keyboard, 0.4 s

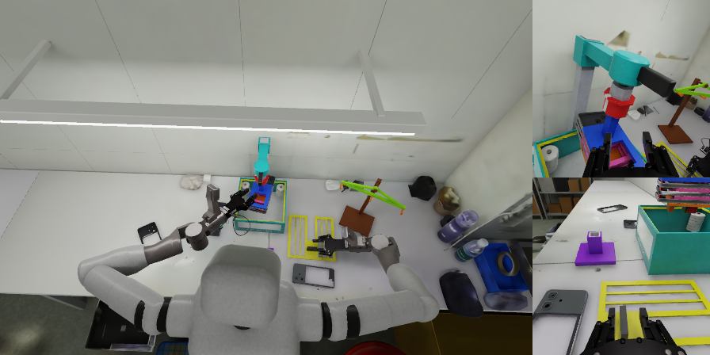R 227 1182 466, -94 32 11, 11 -1 99, 32. L -51 966 589, 71 8 70, 69 -30 -66, 42. Camera 1235, 1 82 57, 100 -1 0

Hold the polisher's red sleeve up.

R> a32 r28 w25 i2 e7 j2 z4 L> a7 f15 w8 k7 e2 l5 z28
